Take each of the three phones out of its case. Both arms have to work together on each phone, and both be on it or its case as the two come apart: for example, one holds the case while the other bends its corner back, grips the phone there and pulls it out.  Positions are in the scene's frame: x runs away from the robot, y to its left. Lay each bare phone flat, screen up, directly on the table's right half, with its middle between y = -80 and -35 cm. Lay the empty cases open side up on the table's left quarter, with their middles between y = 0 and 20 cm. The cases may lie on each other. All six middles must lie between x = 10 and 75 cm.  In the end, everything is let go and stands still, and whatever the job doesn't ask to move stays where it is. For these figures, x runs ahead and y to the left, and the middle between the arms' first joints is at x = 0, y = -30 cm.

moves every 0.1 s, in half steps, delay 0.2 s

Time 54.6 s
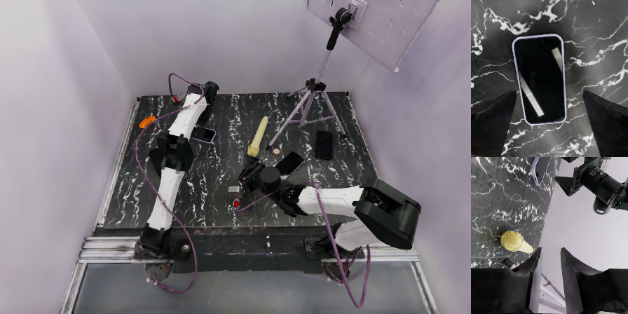C559 R501678354434532568473405518025 L449699414451583528541493591090

R492486500503498506500 L496496493
R497496500 L498496496
L500496497
L501494499
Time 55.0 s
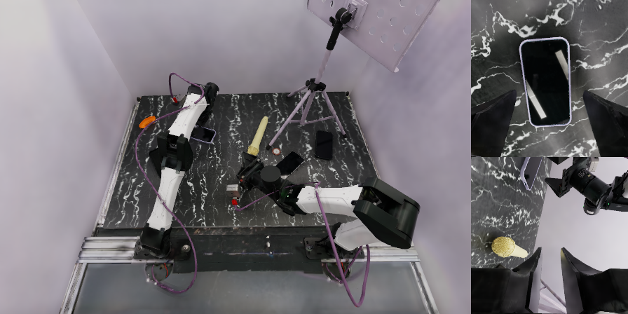C559 R499675354431527568478404515025 L447699413449582526540496592090

L503494500
L504490504
L504488504
L503488506
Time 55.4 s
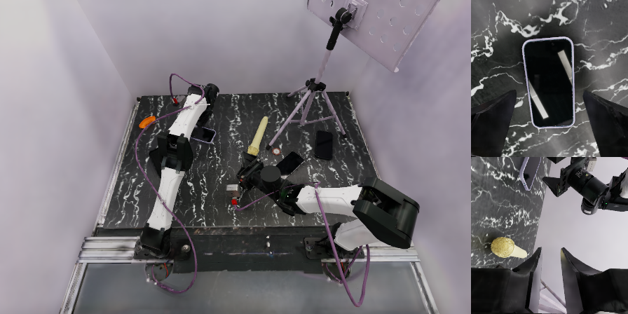C559 R499675354431526568478404515025 L447700412448582525540498592090

L503488506
L502488504
L502488504
L502488504
L502490504
L502494504
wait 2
